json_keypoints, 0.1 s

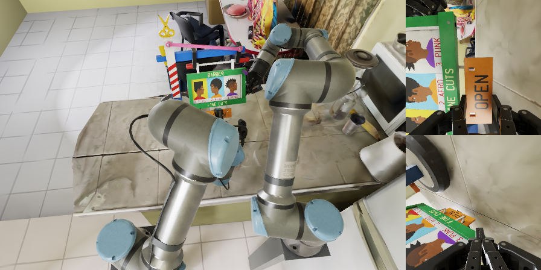R 590 -182 134, -58 56 -59, -17 -80 -58, 0. L 515 -49 104, 91 7 -41, -41 -1 -91, 45. Camera -155 49 945, 56 -3 -83, -9 -100 -3
{"right": {"points": [660.0, -249.0, 205.3, 592.0, -174.3, 139.9, 588.5, -190.2, 128.3]}, "left": {"points": [405.3, -57.4, 152.9, 501.5, -49.5, 74.7, 527.8, -48.9, 133.7]}}

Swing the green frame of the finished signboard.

{"right": {"points": [659.8, -249.0, 205.5, 591.9, -174.2, 140.1, 588.4, -190.2, 128.5]}, "left": {"points": [408.6, -57.5, 152.4, 513.2, -49.6, 92.8, 523.0, -49.3, 115.1]}}
